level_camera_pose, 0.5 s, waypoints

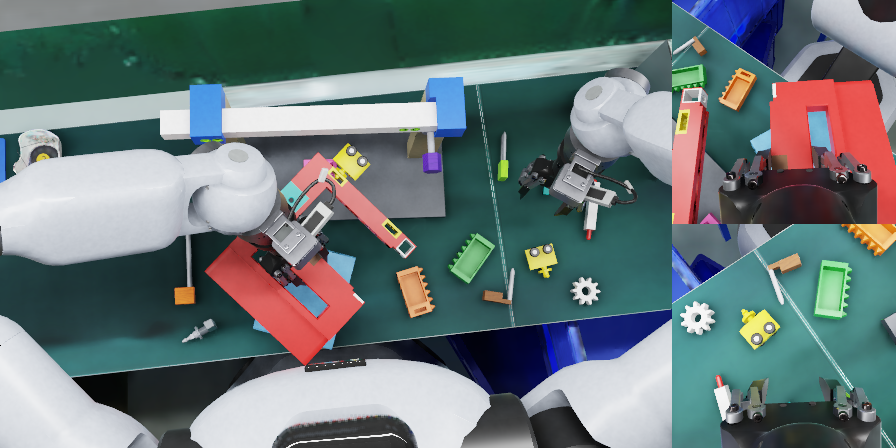R 324 1218 239, -8 98 -18, -89 1 45, 59. L -33 1135 123, 27 94 -22, -68 3 -73, 44. Camera 1273, 0 99 17, 100 0 0
R581804310492598482411501545059 L492784281527594478432503427044

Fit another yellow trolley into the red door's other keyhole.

R583805297502598481400500492060 L492784281527594478432503427000
